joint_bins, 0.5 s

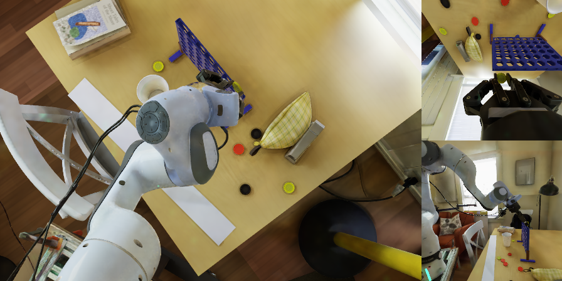R joints 4 2 -4 -132 -44 162 61, 630 -1 281, 53 -21 -82, 37 93 0, 31. Camera 400 -70 1266, 10 6 -99, 49 -87 0

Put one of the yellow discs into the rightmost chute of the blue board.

128 129 128 127 125 129 130 50
